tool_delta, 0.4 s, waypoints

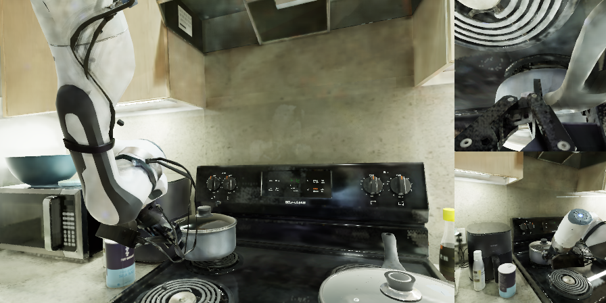R -152 251 726, 39 78 49, -78 0 62, 39. Camera 405, 0 1 100, 100 4 0

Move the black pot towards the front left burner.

R574462432508498511462
